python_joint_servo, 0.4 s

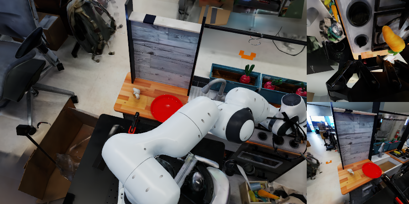R joints -29 87 -31 -57 13 161 59, 522 -643 87, 5 -53 -85, 99 -8 11, 46. Camera -185 -96 1265, 50 15 -85, 29 -96 0
arm.servo_j([-0.510, 1.514, -0.545, -0.987, 0.234, 2.812, 1.023])
arm.gripper.move(0.046)

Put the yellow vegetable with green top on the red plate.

arm.servo_j([-0.506, 1.392, -0.453, -1.185, 0.177, 2.963, 0.796])
arm.gripper.move(0.045)
